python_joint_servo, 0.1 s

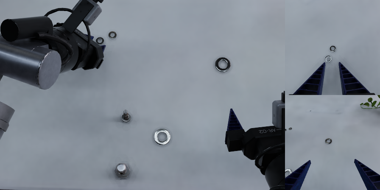R joints 23 -12 7 -135 -14 48 -93, 346 -215 126, 81 14 -57, 15 -99 -2, 103. L joints -33 22 -17 -74 38 54 109, 516 118 40, 50 -37 -78, -60 -80 0, 34. Camera 144 6 893, 28 1 -96, 3 -100 0
right.servo_j([0.410, -0.207, 0.115, -2.359, -0.237, 0.846, -1.628])
right.gripper.move(0.103)
left.servo_j([-0.578, 0.383, -0.302, -1.288, 0.668, 0.945, 1.906])
left.gripper.move(0.034)

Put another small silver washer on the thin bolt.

left.servo_j([-0.611, 0.375, -0.298, -1.220, 0.686, 0.919, 1.934])
